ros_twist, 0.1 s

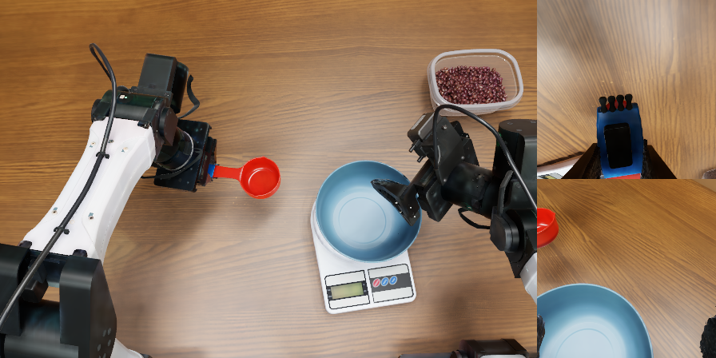R 295 -148 201, 56 60 -58, 74 -67 2, 89. L 323 137 124, 6 -30 -95, 96 -24 14, 21. Camera 33 42 912, 33 0 -95, -4 -100 -1

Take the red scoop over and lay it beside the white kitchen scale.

right_twist: {linear: {x: 0.028, y: 0.093, z: 0.010}, angular: {x: -0.20, y: 0.29, z: 0.61}}
right_gripper: {position: 0.089}
left_twist: {linear: {x: 0.025, y: -0.127, z: 0.040}, angular: {x: 0.00, y: 0.00, z: -0.04}}
left_gripper: {position: 0.010}
